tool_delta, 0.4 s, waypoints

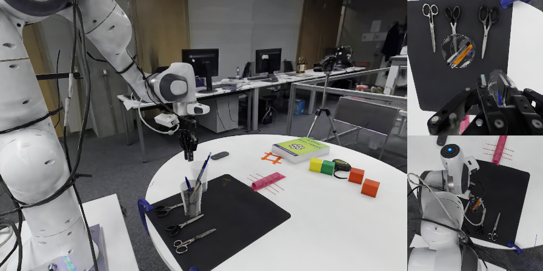R -70 391 773, 2 99 -13, -52 13 84, 24. Camera 579, -1 37 93, 100 3 0

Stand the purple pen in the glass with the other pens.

R540479499512481509501
